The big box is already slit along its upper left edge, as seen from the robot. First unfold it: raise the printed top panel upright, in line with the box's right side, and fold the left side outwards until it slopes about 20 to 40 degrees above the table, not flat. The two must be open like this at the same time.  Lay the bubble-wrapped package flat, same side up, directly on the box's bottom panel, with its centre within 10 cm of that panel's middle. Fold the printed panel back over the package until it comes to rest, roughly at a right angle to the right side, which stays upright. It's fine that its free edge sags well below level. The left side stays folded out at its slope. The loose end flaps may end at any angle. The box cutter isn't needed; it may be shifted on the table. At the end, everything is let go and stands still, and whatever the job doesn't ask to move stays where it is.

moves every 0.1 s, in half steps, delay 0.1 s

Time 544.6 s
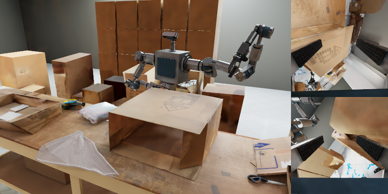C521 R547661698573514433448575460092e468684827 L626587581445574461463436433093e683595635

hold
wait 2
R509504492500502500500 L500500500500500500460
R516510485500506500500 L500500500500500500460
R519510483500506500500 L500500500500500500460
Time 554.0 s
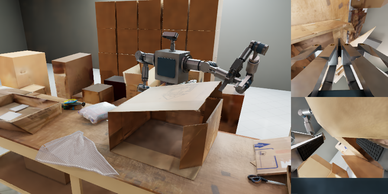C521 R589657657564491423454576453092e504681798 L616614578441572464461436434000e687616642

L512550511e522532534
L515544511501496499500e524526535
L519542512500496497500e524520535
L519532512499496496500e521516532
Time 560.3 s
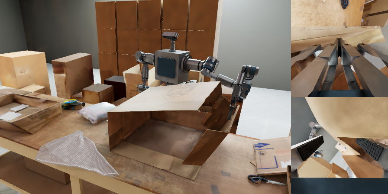C521 R589657657564491423454576453092e504681798 L635659573465579450461439431000e701631670

L522512488
L522514488
L522512488
L522512488499498499500
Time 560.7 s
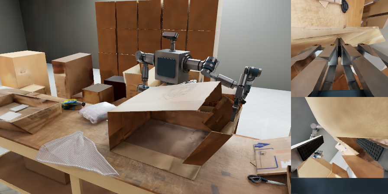C521 R589657657564491423454576453092e504681798 L639661570466579449461439431000e702632671

L518510490
L518512490
L520516490
L520516490
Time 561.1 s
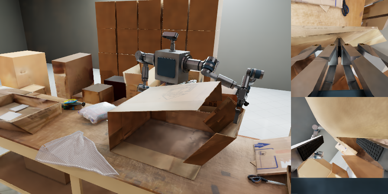C521 R589657657564491423454576453092e504681798 L643663568467579448461438431000e702633673

L520516490
L520516490
L518514490
L516514491
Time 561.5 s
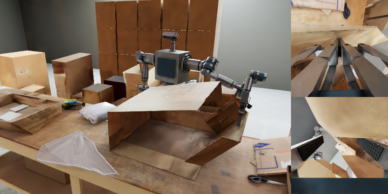C521 R589657657564491423454576453092e504681798 L648667565467579448461439431000e702634674

L516516491
L518518490
L518520490
L519520491
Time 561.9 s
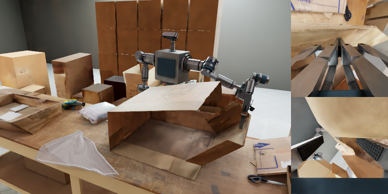C521 R589657657564491423454576453092e504681798 L652671563467579448461439431000e702635674

L515516492
L515516492
L516518491
L516520491
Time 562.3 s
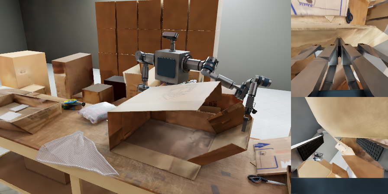C521 R589657657564491423454576453092e504681798 L656675561467579448461439431000e701636675

L509512495
L501492499500500500535
L500476500500500500535
L501474501501500499527
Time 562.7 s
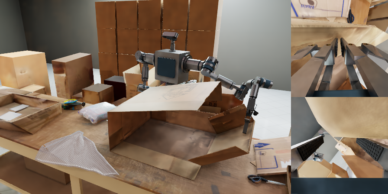C521 R589657657564491423454576453092e504681798 L657676560467579449461439431018e701636675

L500472500500500500508
L500472500
L500474500
L499474499500500500536
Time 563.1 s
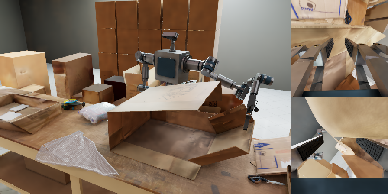C521 R589657657564491423454576453092e504681798 L657670560467579448461439431034e701634673

L500474500500500500536
L500472500500500500523
L500472500500500500506
L500472500
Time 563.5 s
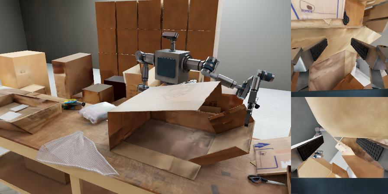C521 R589657657564491423454576453092e504681798 L657664560467579448461439431069e701632671

L500474500
L499488499
L497498500
hold
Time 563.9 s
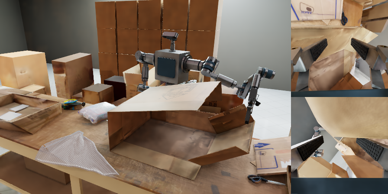C521 R589657657564491423454576453092e504681798 L657660560467579448461439431069e701631669

hold
L490492504497504503500e500504503
L461468511487514512500e496524517
L425436522472526523500e491548532
L403404536459534529500e483566547
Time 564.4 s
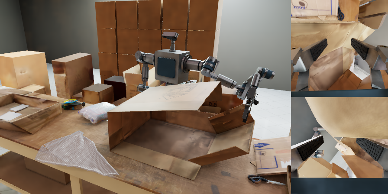C521 R589657657564491423454576453092e504681798 L649653563455570445459429443069e700637673

L400374550449536533500e473576551
L409356563443534535500e462582553
L424354574442528534500e455582551
L444364575445520528500e452570543
